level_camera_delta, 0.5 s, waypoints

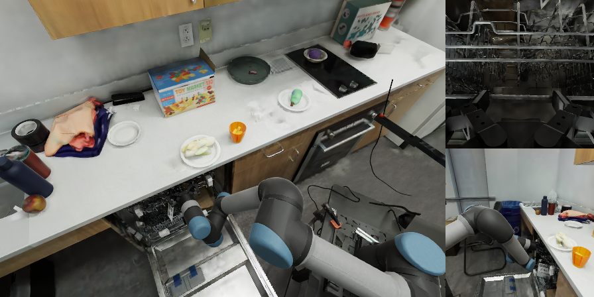R -202 947 483, -42 41 81, -89 -1 -46, 85. Camera 810, 0 80 60, 100 0 0

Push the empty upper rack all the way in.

R496502512500500500500
